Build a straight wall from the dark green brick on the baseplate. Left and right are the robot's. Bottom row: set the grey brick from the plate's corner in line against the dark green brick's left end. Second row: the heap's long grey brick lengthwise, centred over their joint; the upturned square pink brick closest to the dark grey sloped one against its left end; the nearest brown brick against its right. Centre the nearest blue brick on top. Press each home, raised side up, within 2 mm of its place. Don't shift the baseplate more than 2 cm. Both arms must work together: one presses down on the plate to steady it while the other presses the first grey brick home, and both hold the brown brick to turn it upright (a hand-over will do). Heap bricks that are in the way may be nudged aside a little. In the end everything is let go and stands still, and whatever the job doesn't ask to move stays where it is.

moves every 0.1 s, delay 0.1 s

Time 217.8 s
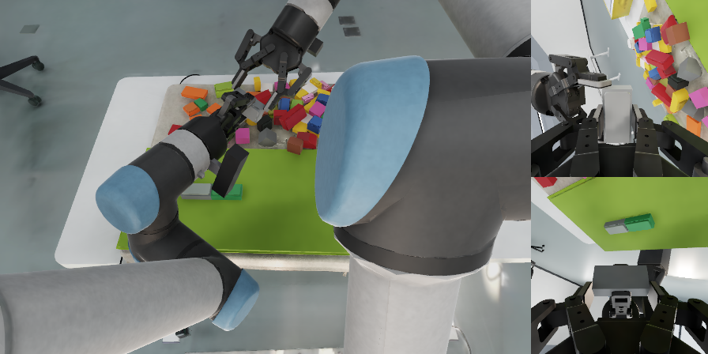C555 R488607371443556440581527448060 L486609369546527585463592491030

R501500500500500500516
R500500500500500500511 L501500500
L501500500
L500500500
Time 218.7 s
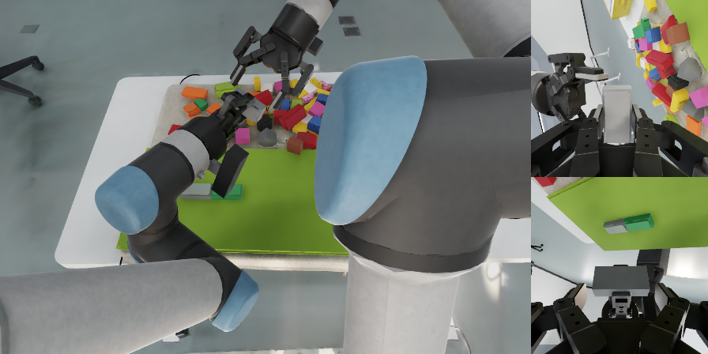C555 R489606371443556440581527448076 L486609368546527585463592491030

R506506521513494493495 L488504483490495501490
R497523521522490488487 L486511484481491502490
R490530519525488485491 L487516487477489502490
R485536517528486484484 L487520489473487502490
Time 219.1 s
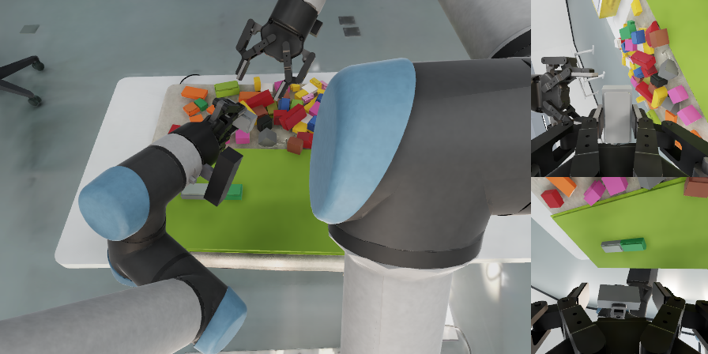C555 R490610379454572447588527460066 L481611363539540583462589474030

R485535517528486484492 L487520490473487502490
R486535517528487484485 L487520490473487503490
R486535517528487484492 L487520489473487503490
R486533516528487484483 L486521489472486503490
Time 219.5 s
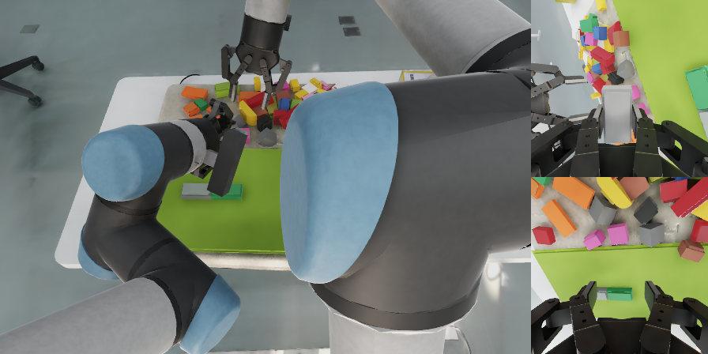C555 R485624385480593471597516484050 L477619359524568569466572440030

R487532515528486484490 L486520489471486503490
R490530510519491489491 L486521489471486503490
R493529507511495494500 L486521488471486503490
R496522503503499499500 L486521489471485503490
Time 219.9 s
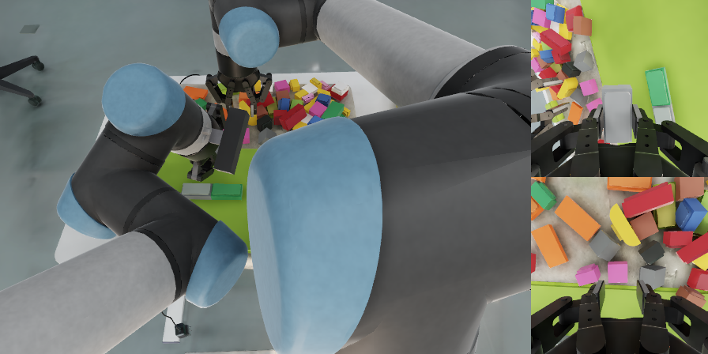C555 R481636390499600498600501501037 L472626355510590543476544414030

R498517501 L486520489471485503490
R500508499 L488521490473486503490
R500505499 L489521491474487502490
R500503499 L493523494484492501490
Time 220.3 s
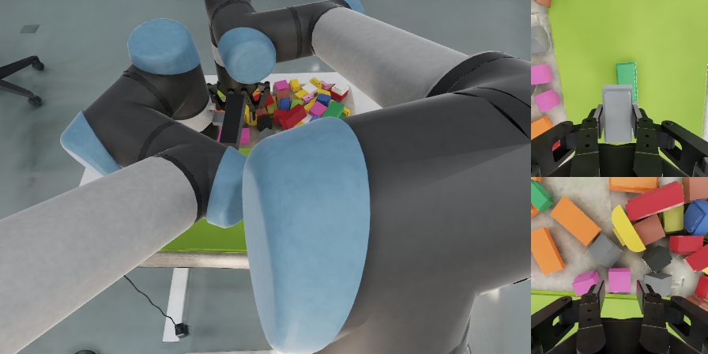C555 R481641391500600500600500502037 L467634351501600510491510401030

R500502499 L495525497493497500490
R500502499 L497522498
L498516499
L499508499
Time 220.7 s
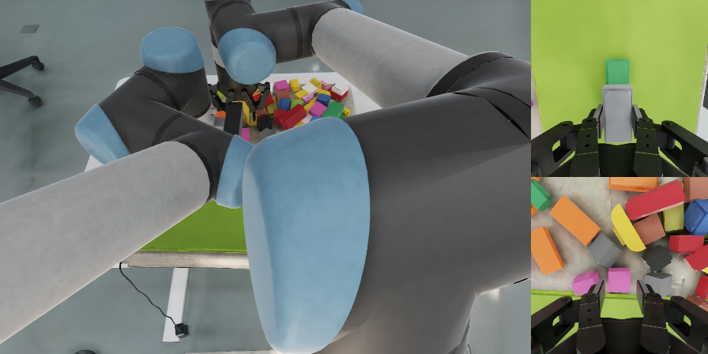C555 R481641391500600500600500502037 L466641350500600500495500400030

L499505499
L499503499
L499503499
hold
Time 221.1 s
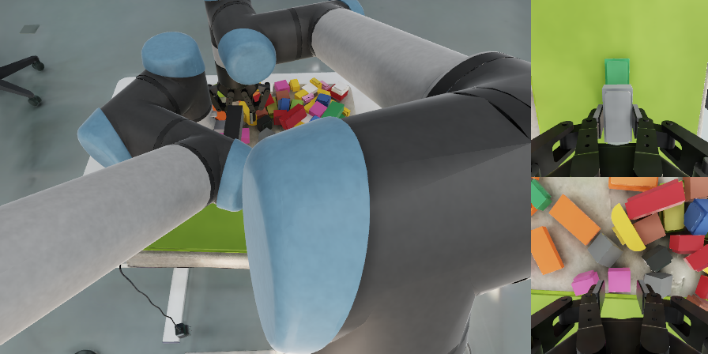C555 R481641391500600500600500502037 L466642350500600500495500400030

hold
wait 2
R500505500 L499501500
R500509501 L499503500
R500511501 L498503500
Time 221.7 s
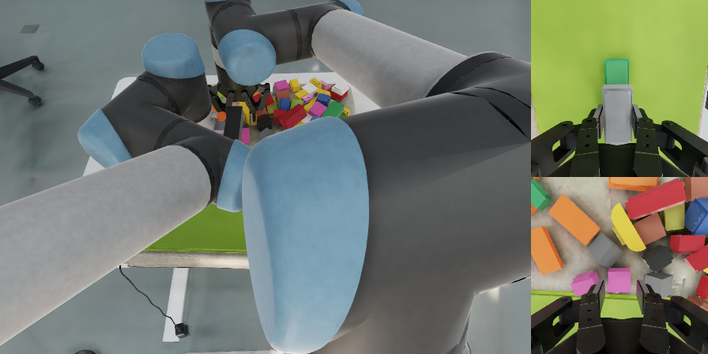C555 R481643391500600500600500502037 L465643350500600500496500400030

R500509501 L499503500
R500508500 L499503500
R500506500 L499503500
R500506500 L499502500
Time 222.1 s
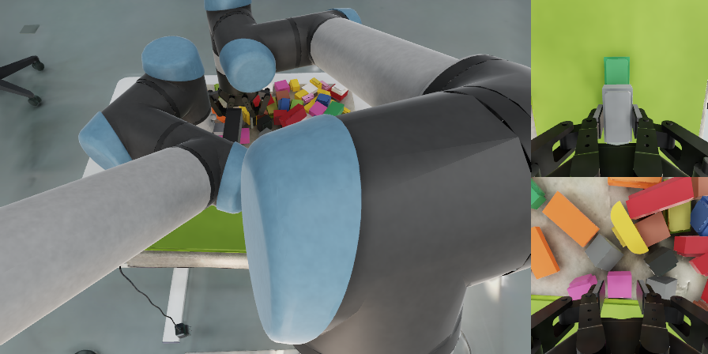C555 R481645391500600500600500502037 L465644350500600500496500400030

R500506500 L500502500
R500506500 L500502500
R500505500 L500503500
R500505500 L500502500
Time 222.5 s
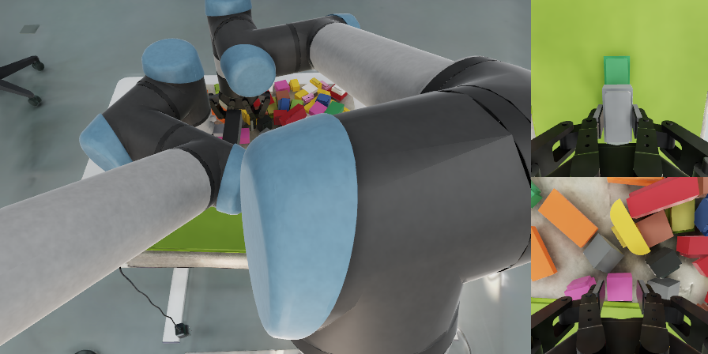C555 R481647391500600500600500502037 L465645350500600500496500400030

R500504500 L500502500
R500503500
R500502500 L500501500
R500503500 L500501500
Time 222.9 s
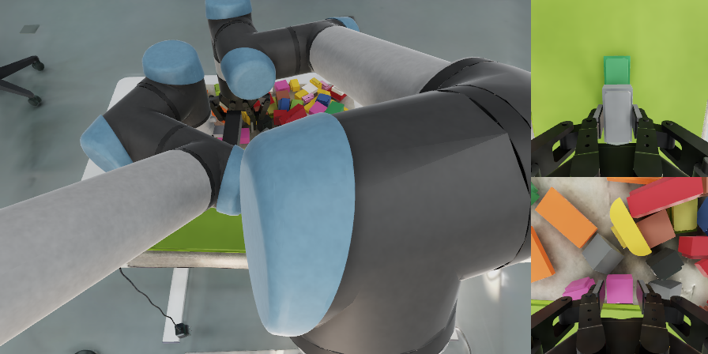C555 R481649391500600500600500502037 L465645350500600500496500400030

R500503500 L500501500
R500503500 L500501500
R500503500 L500501500
R500503500 L500502500
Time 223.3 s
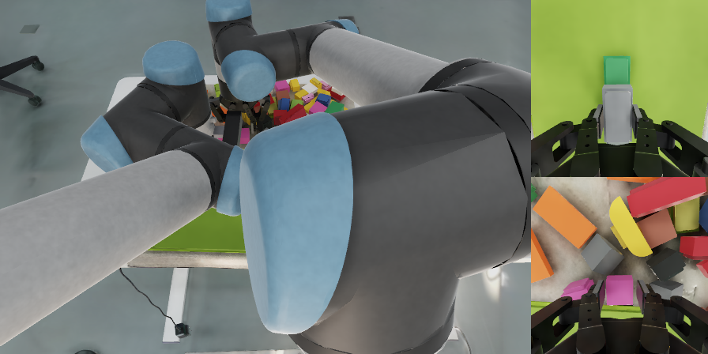C555 R481650391500600500600500502037 L465646350500600500496500400030

R500503500
R500502500
R500502500 L500501500
R500502500 L500502500
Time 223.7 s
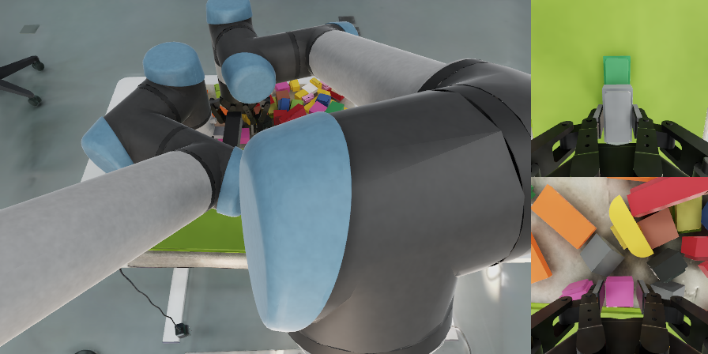C555 R481651391500600500600500502037 L465646350500600500496500400030

R500502500 L500502500
L500502500
hold
L500502500
